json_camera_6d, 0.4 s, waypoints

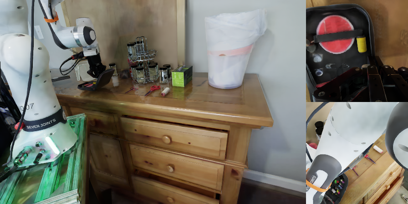R -327 -130 1016, 11 87 49, 53 -46 71, 5. Camera 335, -10 -89 -44
{"arm": {"position": [-0.327, -0.130, 1.016], "rotation": [-0.842, -0.182, 0.507, 0.528, -0.464, 0.711], "gripper": 0.005}}

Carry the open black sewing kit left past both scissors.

{"arm": {"position": [-0.326, -0.129, 1.013], "rotation": [-0.846, -0.160, 0.509, 0.517, -0.481, 0.708], "gripper": 0.000}}
